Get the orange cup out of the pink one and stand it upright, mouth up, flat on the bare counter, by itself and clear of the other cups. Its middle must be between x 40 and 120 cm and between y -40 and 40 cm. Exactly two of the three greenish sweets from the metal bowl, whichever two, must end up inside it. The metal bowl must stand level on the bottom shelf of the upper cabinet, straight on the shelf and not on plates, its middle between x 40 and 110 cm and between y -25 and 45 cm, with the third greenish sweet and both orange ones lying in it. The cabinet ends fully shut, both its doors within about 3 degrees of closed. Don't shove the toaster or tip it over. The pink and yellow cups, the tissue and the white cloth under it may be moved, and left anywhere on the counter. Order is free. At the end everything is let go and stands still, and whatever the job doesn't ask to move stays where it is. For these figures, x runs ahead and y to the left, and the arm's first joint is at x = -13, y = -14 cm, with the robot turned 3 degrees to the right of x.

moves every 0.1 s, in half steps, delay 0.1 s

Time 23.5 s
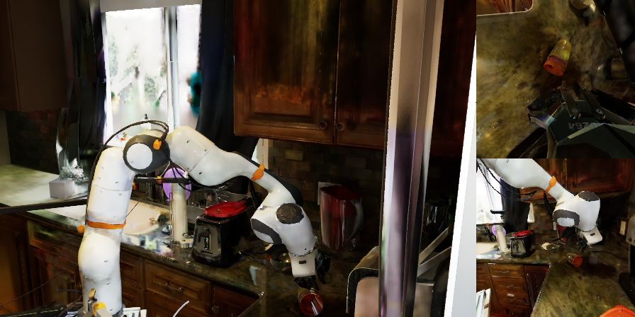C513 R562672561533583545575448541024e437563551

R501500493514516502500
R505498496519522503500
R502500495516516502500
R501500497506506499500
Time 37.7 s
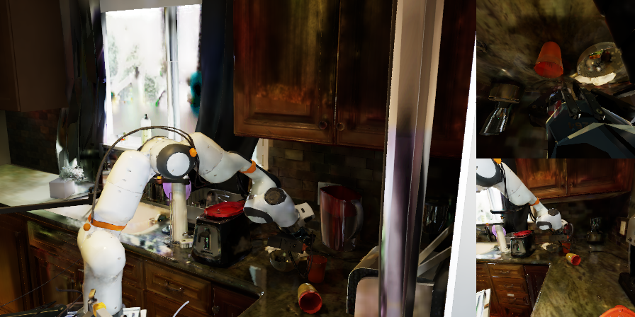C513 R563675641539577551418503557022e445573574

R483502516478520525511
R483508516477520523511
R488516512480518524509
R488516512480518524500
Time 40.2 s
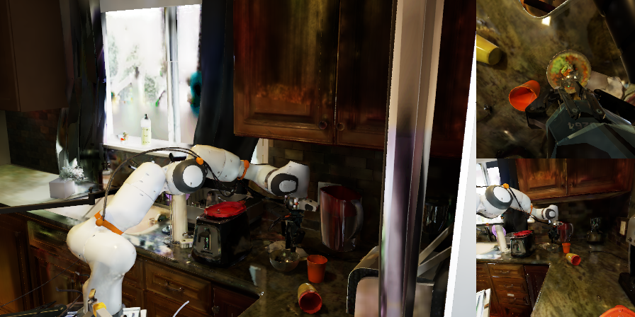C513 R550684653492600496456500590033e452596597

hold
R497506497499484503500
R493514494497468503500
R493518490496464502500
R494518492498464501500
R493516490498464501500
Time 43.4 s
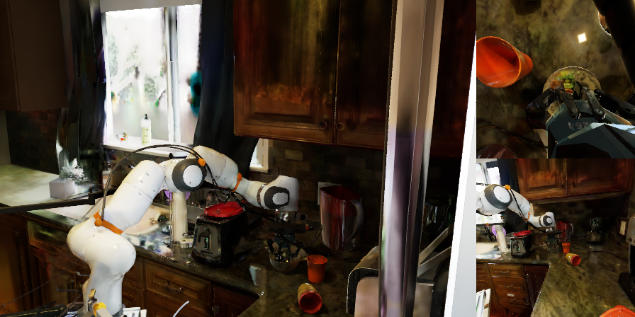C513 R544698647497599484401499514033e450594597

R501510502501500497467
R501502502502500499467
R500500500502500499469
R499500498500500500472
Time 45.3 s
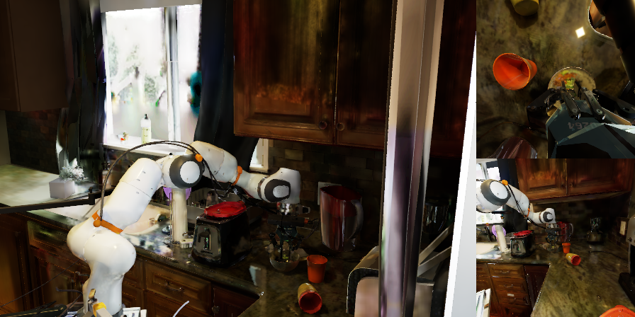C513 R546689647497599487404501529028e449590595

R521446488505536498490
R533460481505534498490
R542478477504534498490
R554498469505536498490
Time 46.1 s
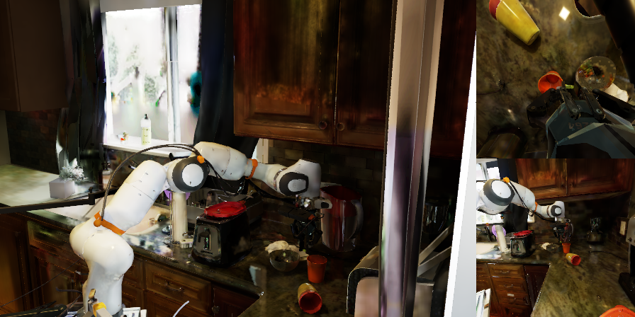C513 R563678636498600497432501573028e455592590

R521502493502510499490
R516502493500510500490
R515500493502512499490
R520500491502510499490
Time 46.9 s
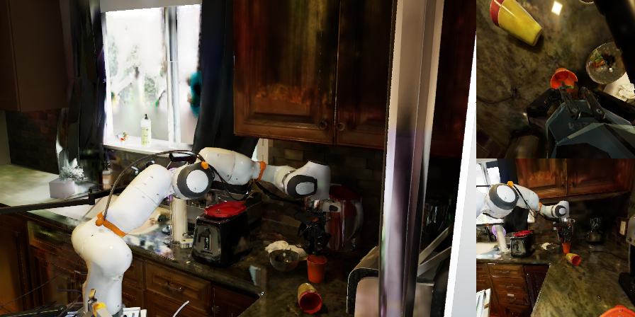C513 R571678632500600500445500583028e460597588

R514502492500508500490
R508502494
hold
hold
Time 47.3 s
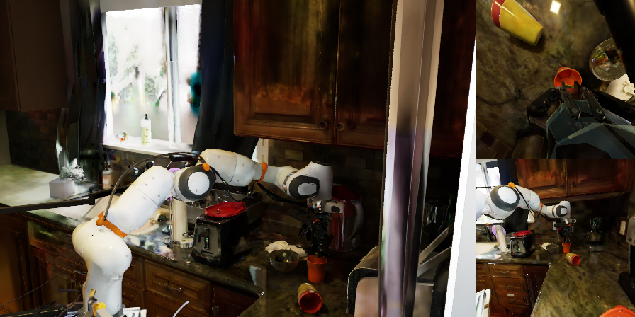C513 R573679631500600500448500586028e461599588

hold
hold
hold
hold
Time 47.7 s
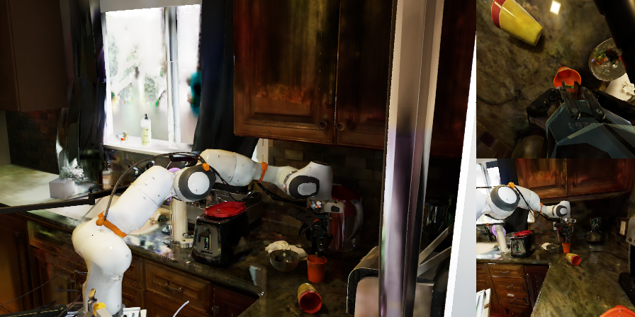C513 R572679631500600499448500586028e461599588

hold
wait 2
R500522500
R498540501
R501534502
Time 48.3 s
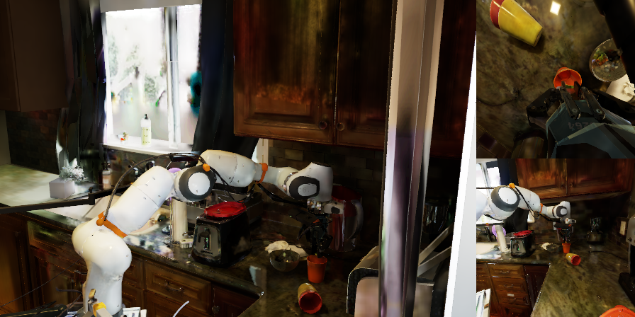C513 R572681631499600499448500586028e461599588

R501524502
R499518503
R500526500
R501518502
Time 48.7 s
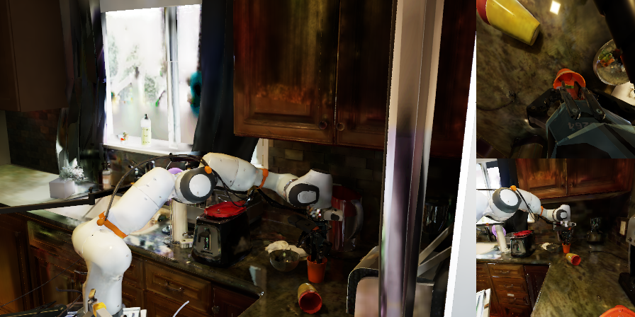C513 R572687631500600499448500586028e461601589

R500510500
R498510501
R500516500
R501516502
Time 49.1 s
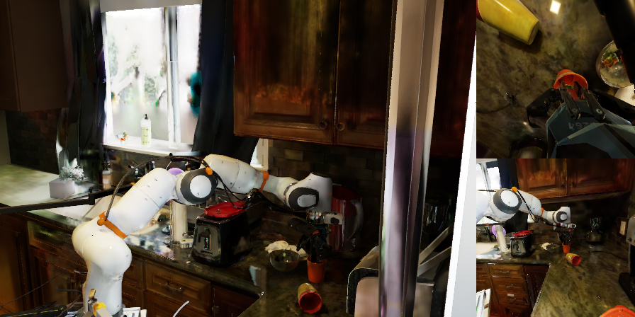C513 R572690631500600499448500586028e462602589

R501514502
R501512502
R500508500
hold
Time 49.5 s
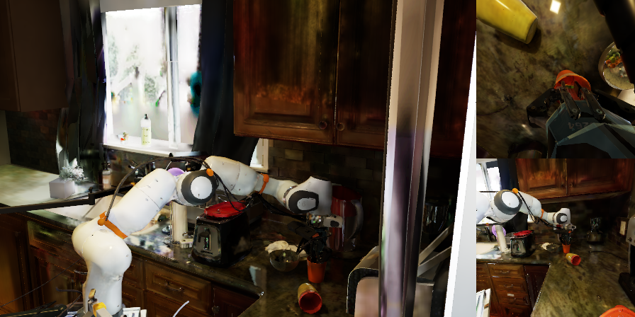C513 R572693631500600499448501586028e462603590

hold
hold
R498498501502498499514
R498500501502500499506
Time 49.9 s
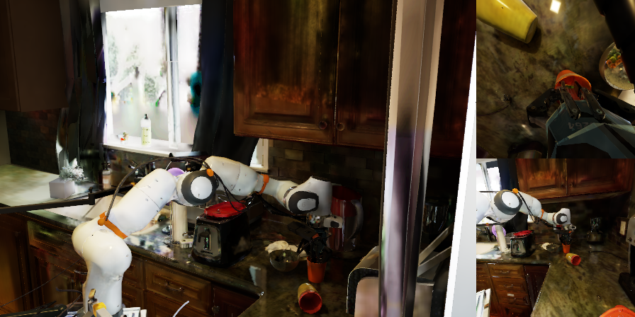C513 R572693631500600499448500585028e462603590

R500500500500500500506
hold
hold
hold
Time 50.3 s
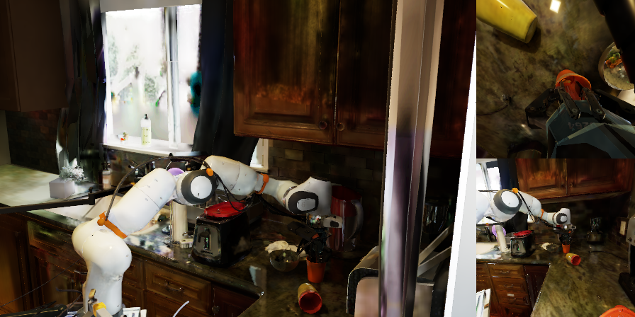C513 R572693631500600500448500585033e462602590

hold
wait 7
R500466500
R500432500
R486422508502510504500
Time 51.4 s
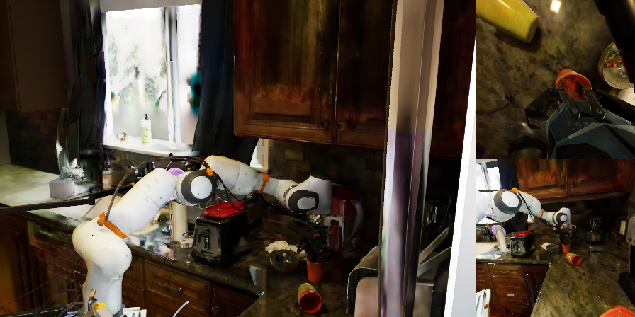C513 R573689631500600499448501585033e462602589

R475444513501520506500
R467486524500528509500
R461500530500532509500
R457504530500534511500
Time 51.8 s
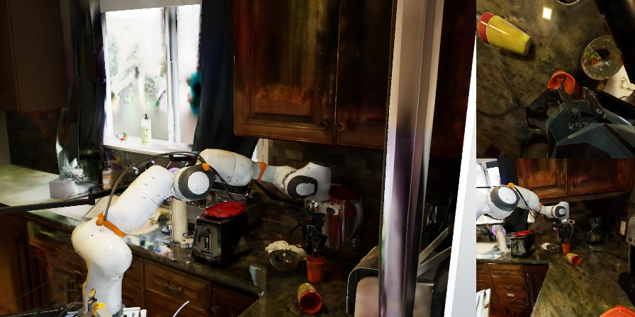C513 R567680635495600500463498593033e460598589

R457504530500536511500
R456502528500536511500
R457500530500536511500
R456500528500536511500
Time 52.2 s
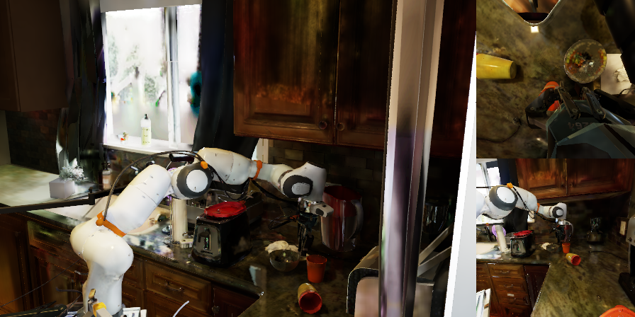C513 R558681641487599502490497599033e458598592

R456502528500536511500
R456508528501536508500
R457512530501534508500
R465526524501530508500
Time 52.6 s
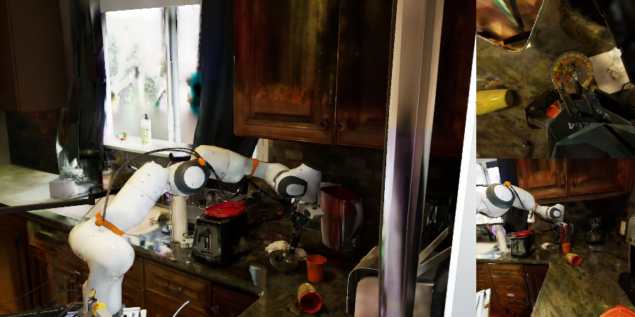C513 R549683647481598506518498598033e455595593

R473534518501526508500
R482534513501520506500
R489516509501510502500
R491510510501508502500
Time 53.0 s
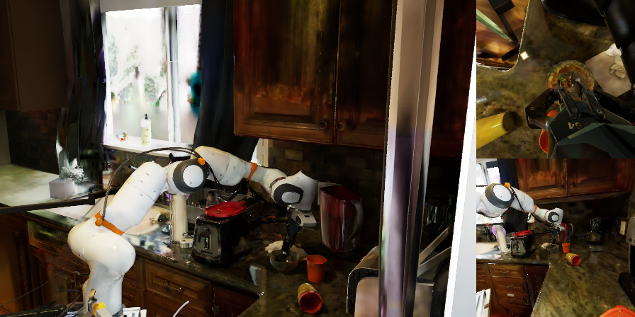C513 R544690651477597509534499594033e454595595

R491512509501512502500
R488518508501510502500
R491514510503508501500
R492510508503506501500
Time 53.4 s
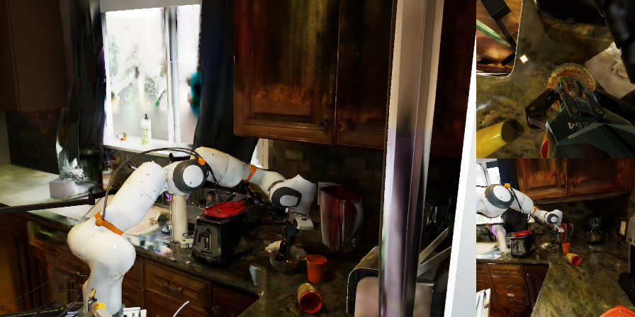C513 R542693652476597510541500591033e453595596

R495508504501506502500
R494510505501506502500
R493512510501506502500
R496506506
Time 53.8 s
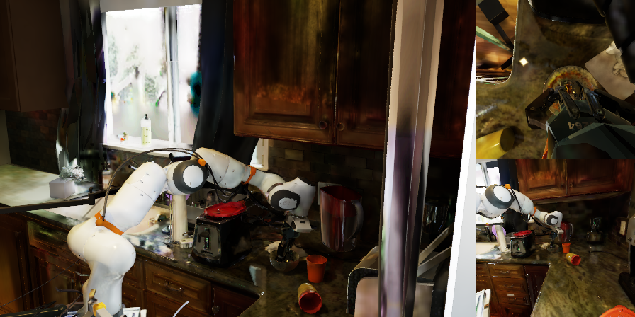C513 R541695653475596511545501589033e453596596

R497502503
R499496503
hold
hold
hold
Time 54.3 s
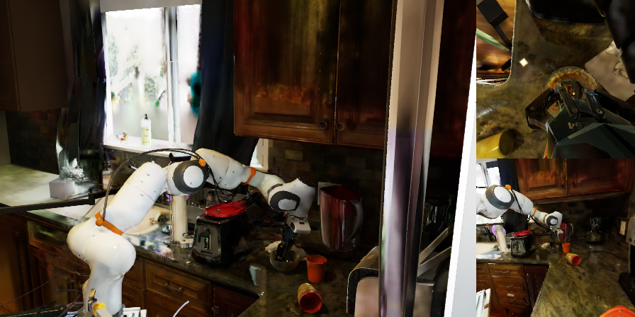C513 R541696653475596512545501589033e453596596

hold
hold
hold
hold
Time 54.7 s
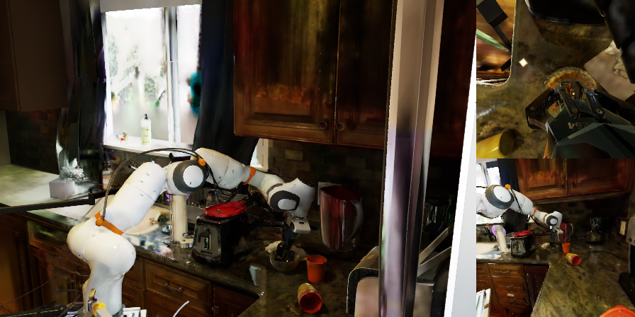C513 R541696654475596512546501589033e453596596

hold
R500506496502486504506
R499512494503470507506
R500516491502466510500
R503514492502466510500
R501512497501480506500
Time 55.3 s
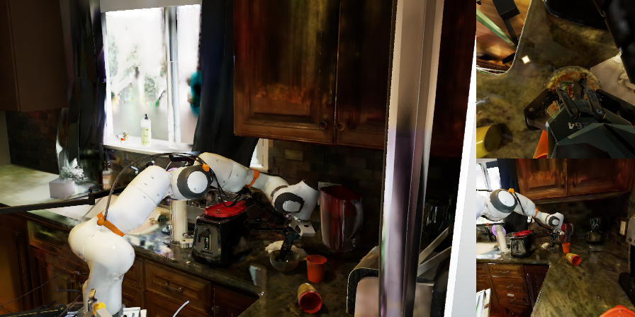C513 R540698652468594509526500597040e456601596

R503512501
R501508502
R501508502
R500514500
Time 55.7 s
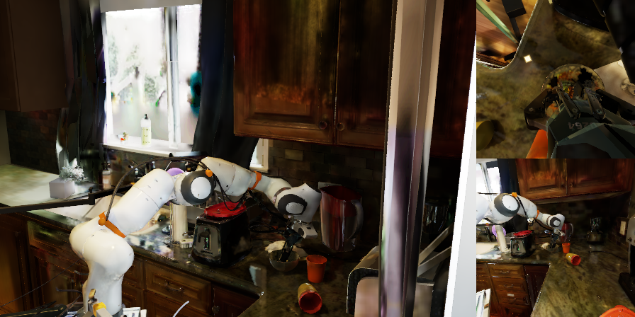C513 R540700652466594507521500598040e459605596

R500514500
R500512500500502500484
R500512500500502500485
R500512500500500500487
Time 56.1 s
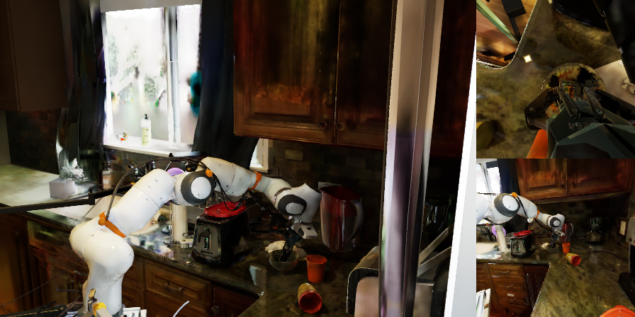C513 R540701652466594507521500598033e459605596

hold
R500504500
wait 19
R498494501
R496486502
R496472500498500496500
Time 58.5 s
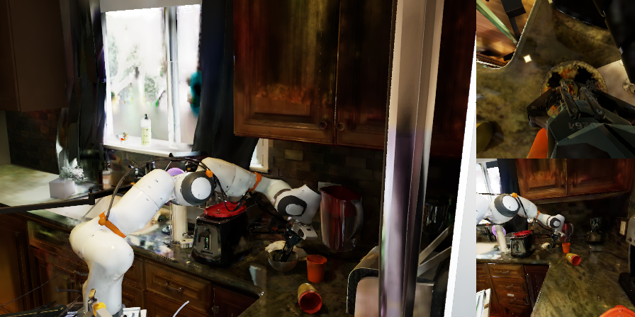C513 R540701652466594507521500598026e458604596

R497460499499500492500
R498470496499500494500
R498492496
R502504495
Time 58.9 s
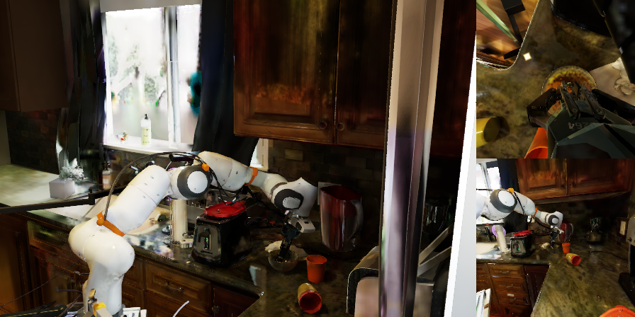C513 R539696652469595507521500598026e456600596

R504498498
R501490502
R500492500
R497496499
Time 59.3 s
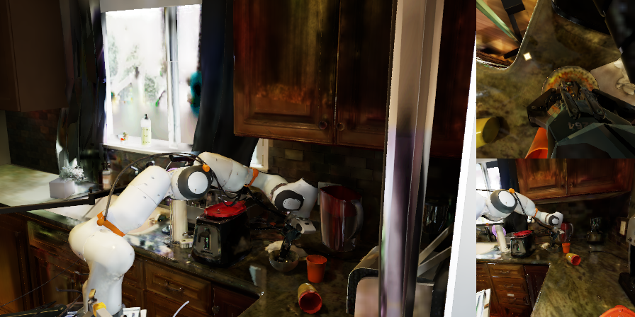C513 R540696652470595507521500598026e456600596

hold
hold
hold
hold
hold
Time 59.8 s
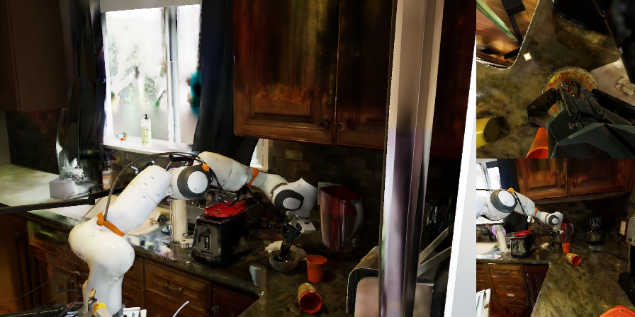C513 R540696652469595507521500598026e456599595

hold
R516468491499492492500
R531436482499484483500
R542420472499480478500
R544432467498480481500
R552464464497484484500
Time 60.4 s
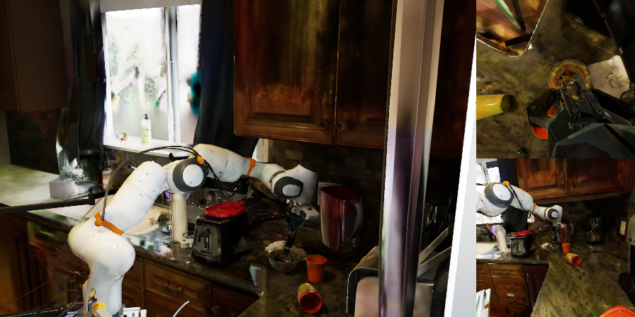C513 R546683648480598504509498600026e453594594

R553478467498486486500
R554492465499486487500
R556500464500488489500
R535504480499494494500
